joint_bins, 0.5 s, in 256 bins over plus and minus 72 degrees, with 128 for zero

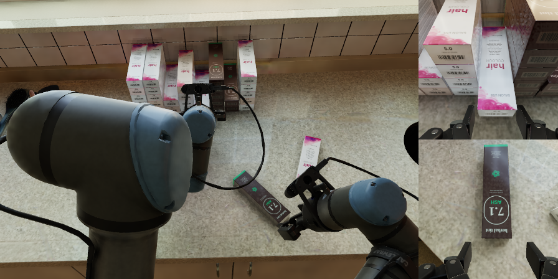R joints -45 -80 -160 -6 89 4, 326 -176 52, 32 27 -91, 65 -76 0, 70. L joints -105 -129 -112 14 101 -11, 669 42 46, 72 0 -70, 0 -100 0, 56. Camera -6 2 844, 59 2 -81, -1 -100 -3

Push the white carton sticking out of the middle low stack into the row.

128 128 128 128 128 128 203 128 129 125 130 128 128 152
